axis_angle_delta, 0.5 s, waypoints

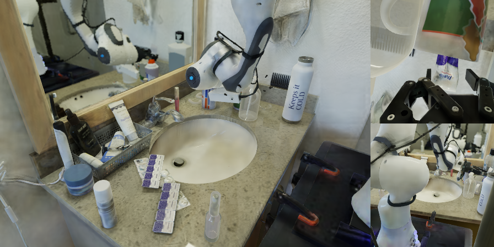R 566 -360 142, -5 -98 -21, 98 0 -22, 66. Camera 114 580 498, 54 -66 -51, -77 -64 0

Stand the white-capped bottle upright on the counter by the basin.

position: 0.9 2.3 5.5; rotation: 0.93 -0.34 -0.10 0.8; gripper: 6.6
